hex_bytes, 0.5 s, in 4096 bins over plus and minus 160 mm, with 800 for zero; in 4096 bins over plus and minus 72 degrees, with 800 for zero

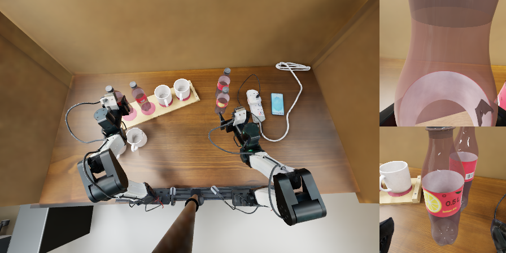R 169 722 338, -30 23 92, 95 0 31, 93. L -384 696 409, -14 22 97, 99 0 14, 59. Camera 879, -3 94 34, 100 4 0

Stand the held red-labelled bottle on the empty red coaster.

8008008008008008000007657EF8428067FD7FBCFE
